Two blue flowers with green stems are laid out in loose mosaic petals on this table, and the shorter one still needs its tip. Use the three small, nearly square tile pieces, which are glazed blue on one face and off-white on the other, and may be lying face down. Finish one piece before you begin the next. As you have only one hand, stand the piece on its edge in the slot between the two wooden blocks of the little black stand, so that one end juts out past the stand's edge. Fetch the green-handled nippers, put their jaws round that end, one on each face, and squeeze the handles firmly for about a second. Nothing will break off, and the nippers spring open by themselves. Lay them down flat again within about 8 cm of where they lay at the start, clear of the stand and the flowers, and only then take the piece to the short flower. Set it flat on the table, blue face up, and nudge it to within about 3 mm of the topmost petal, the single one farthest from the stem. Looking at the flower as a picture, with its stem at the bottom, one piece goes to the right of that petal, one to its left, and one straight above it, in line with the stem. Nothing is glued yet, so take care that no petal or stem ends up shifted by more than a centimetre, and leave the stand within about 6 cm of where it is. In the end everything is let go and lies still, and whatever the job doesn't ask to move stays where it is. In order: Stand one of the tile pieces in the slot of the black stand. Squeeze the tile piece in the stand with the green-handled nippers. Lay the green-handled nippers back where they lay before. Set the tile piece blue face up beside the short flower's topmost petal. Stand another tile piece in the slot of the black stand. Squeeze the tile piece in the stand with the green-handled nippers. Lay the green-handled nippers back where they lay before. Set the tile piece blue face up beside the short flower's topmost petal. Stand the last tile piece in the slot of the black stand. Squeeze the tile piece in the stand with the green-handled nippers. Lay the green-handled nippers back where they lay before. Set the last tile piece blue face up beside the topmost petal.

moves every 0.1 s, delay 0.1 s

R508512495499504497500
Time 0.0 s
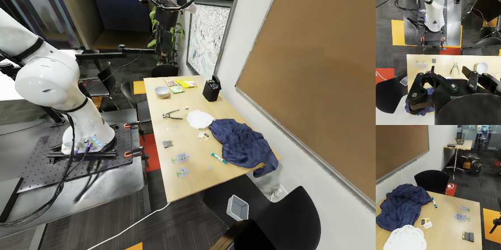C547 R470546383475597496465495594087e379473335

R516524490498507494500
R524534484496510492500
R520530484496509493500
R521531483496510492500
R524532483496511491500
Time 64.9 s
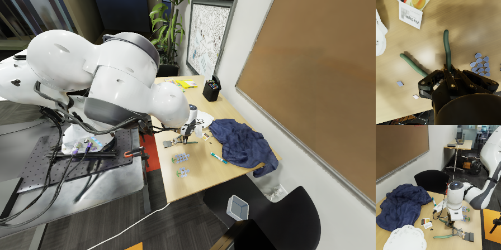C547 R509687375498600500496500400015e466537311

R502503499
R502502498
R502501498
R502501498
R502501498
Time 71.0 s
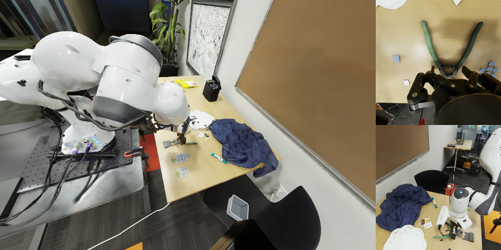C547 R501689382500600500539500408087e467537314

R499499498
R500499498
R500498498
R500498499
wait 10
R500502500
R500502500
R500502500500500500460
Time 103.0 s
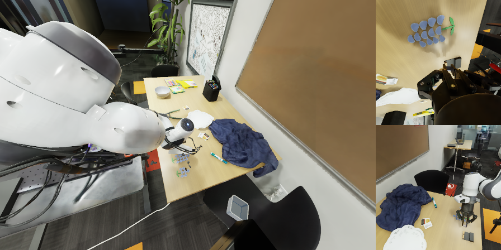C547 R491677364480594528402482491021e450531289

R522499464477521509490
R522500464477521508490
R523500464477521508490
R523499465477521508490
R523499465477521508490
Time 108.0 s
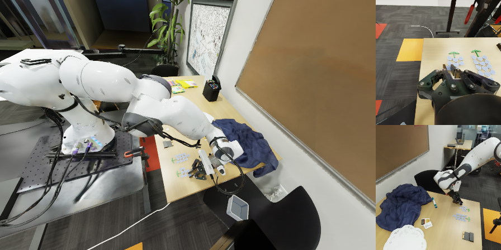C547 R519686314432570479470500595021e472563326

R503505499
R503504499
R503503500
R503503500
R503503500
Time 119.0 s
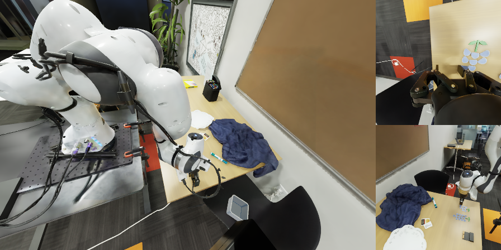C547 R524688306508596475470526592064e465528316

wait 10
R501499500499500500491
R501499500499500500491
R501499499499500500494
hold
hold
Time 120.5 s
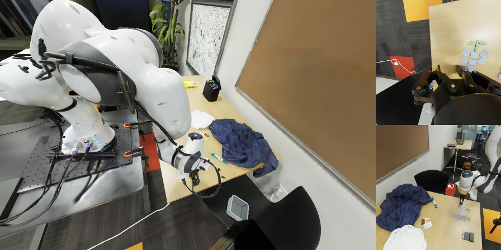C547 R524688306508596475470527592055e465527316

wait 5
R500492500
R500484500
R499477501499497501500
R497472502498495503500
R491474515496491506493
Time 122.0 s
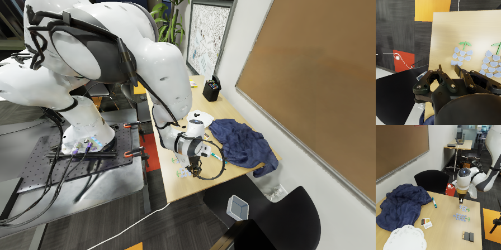C547 R521678320506594466452532581047e463518325

R483496540494485509500
R483496542493484509500
R487497530495488507500
R487497531495488507500
R486498533495487508500
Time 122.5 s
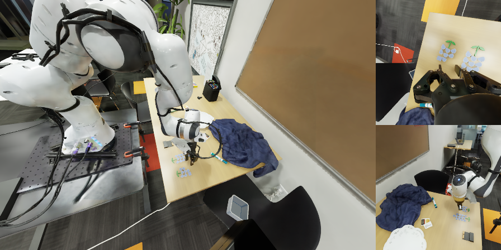C547 R517677333505591460439535571047e464516333

R484498539494486509500
R486499532496489507500
R486499535496489508500
R485500537495488509500
R483500541494486510500
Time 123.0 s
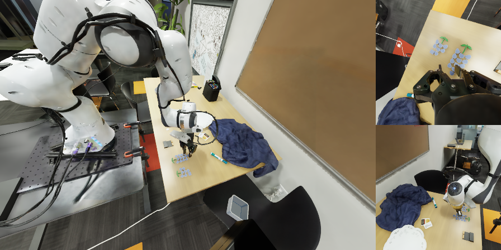C547 R514676346506588454427536558047e465516341

R486502534496489509500
R484503536496489509500
R484505537495489510500
R483506542494487511500
R486508535496490510500
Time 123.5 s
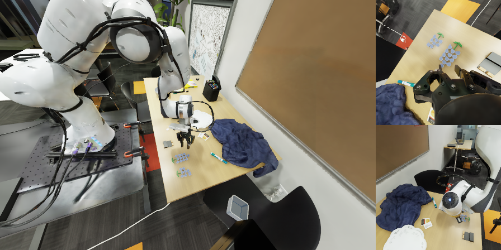C547 R509674359508585447416534542047e464516350

R488509538496490510500
R489510539495489510500
R488511544495488511500
R490511536496491510500
R488512539496491510500
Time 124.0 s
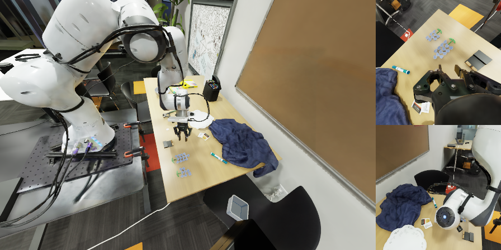C547 R505673373511581442409531526047e464518359

R488512541495489511500
R487512546494488512500
R489512537495491510500
R488512539495491510500
R487512540495490511500
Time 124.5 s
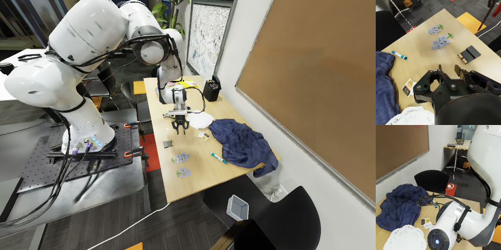C547 R501673386515577438404527510047e463522368

R486512545494488512500
R488512537495491511500
R487512539495491511500
R486513541494490512500
R485513545493489513500
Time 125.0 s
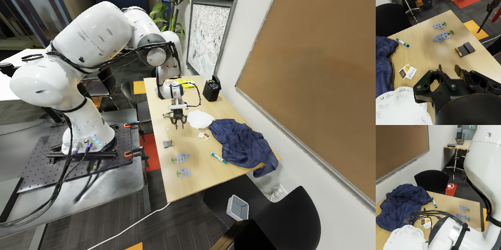C547 R498672400519573434402520494047e461527377

R487513536495492511500
R485514538495492511500
R485515538494492512500
R485514538494491512500
R486515537494492512500
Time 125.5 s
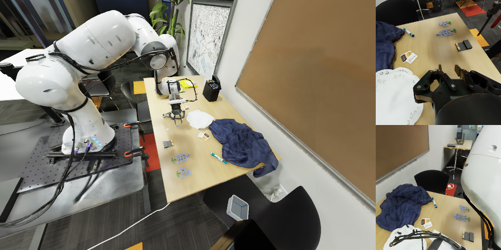C547 R494672414524569432403512478047e458533386

R486516532495493511500
R488516526496495510500
R489516520497497509500
R491515516497498509500
R492514511498500508500
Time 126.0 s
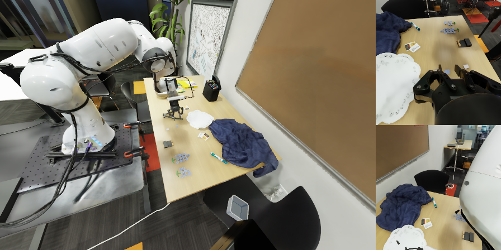C547 R492673423528566431405507468047e455539392

R492516509498500508500
R491518508499501508500
R491520507499501507500
R490521507499501507500
R491519507499501507500
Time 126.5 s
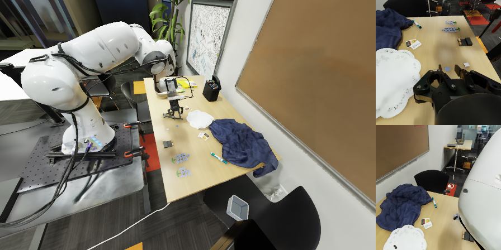C547 R491675425528566430406505467047e454542394

R492517505499501506500
R493514504499502506500
R493513503500502506500
R493512502500502506500
R493512502500501506500
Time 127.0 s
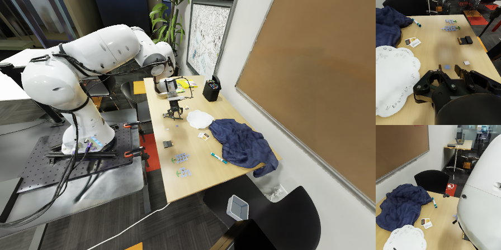C547 R491677426526566430406503467047e453544395

R494511502500501505500
R496508502500501504500
R497505502
R499501501
hold
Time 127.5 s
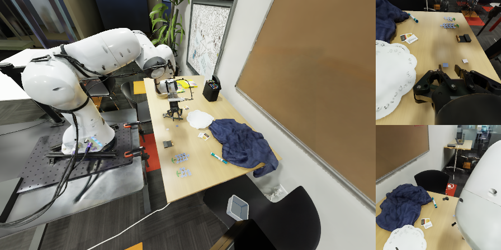C547 R489680426523567429405499468047e453547395

R500498500
R500498500
R500498500
R500498499
R500498499
R500498499
R500498499
R500498499
R500498499
R500498499
R500498499
R500498499
R500498499
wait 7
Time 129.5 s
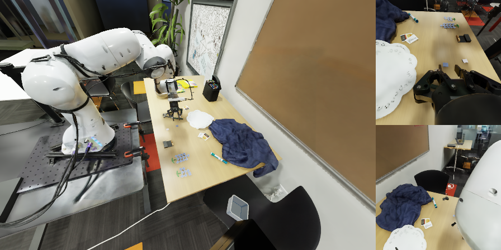C547 R489679426523567429405499468047e453546395

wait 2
R502505494
R504509488
R506513484
R507515483
R507515487
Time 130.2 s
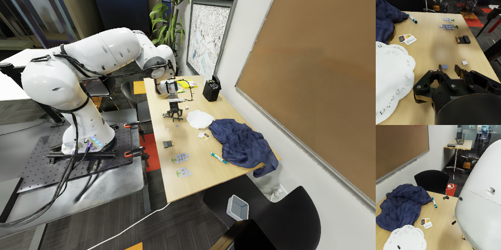C547 R490680422522566428405497469047e454546394

R507516492
R506516496502499498500
R506517498502499498500
R505518500503499498500
R505520502503499498500
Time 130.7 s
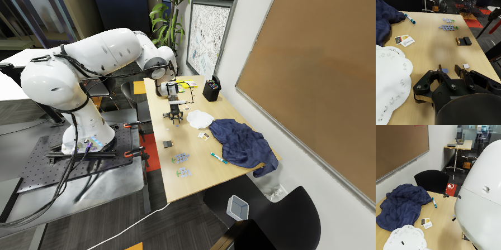C547 R490682419521566428405497469047e455547393

R504520503503499498500
R504521503502499498500
R505519504502499498500
R506517505502499498500
R507515506503499498500
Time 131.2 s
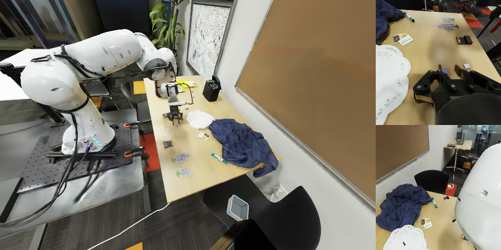C547 R490684418521566428405496469047e455548393

R507514506503499498500
R507514506503500498500
R507513506502500498500
R506512505
R504510504
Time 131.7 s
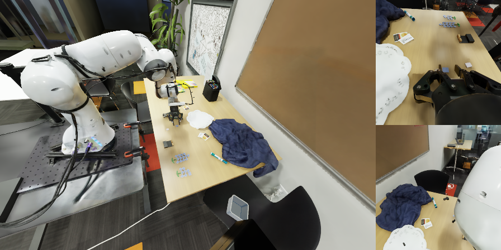C547 R491686419522567429405498469047e455549393

R502506503
R501502502
hold
hold
hold
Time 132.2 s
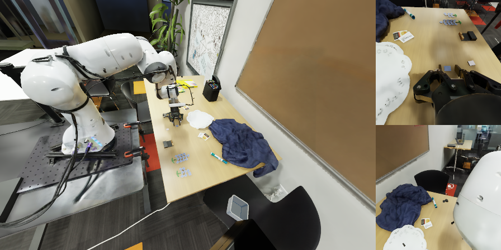C547 R492688419522567429405499469047e455551393

hold
R500499501500499500460
R500499501500499500460
R499500500500500500460
R497500498500500500464
R497501497500500501474
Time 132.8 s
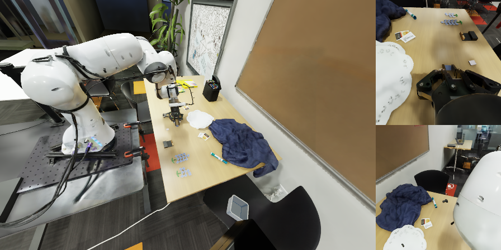C547 R492688420523567429405500468021e455551393

R497501497500500501479
R497501497500500501479
R497501497500500501479
R497501497
R497501497
R497501497
R497501497
R497501497
R497501497
R497501497
R497501497
R497501497
R497501497
R497501497
R497501497
R497493497501500501490
R497486497502500501490
R496478497508500503490
R497471498513500505490
R498465492519500507490
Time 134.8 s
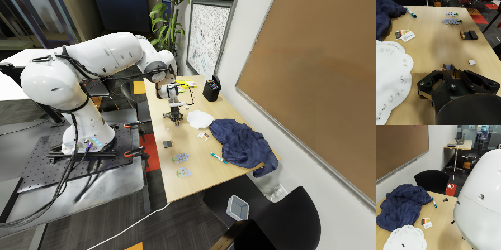C547 R492687421522571433405499468021e457547389

R498460485522500508490
R497463474524500508490
R495468465524498508490
R492474460525497509490
R489479459525497509490
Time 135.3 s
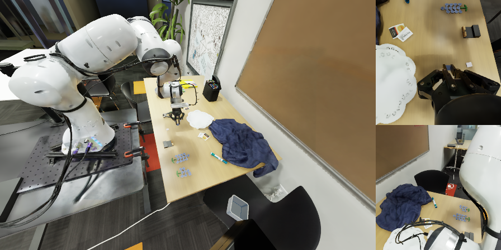C547 R493681416512589457405499470021e464531371

R488481460525497509490
R489482462525496508490
R490483464525496508490
R491483465525496508490
R492484465525496507490
